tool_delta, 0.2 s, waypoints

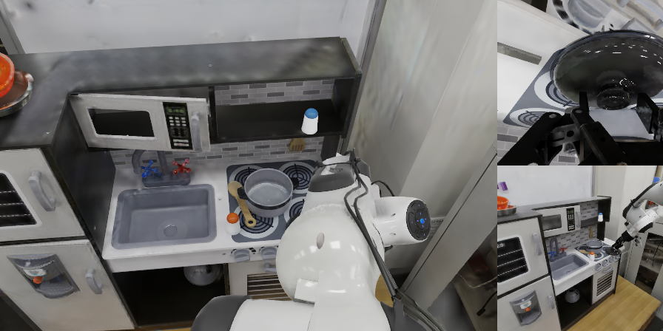R 154 824 562, -38 77 51, -79 0 -61, 52. Camera 858, 0 74 67, 100 0 0

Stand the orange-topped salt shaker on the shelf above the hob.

R501503499500500500499
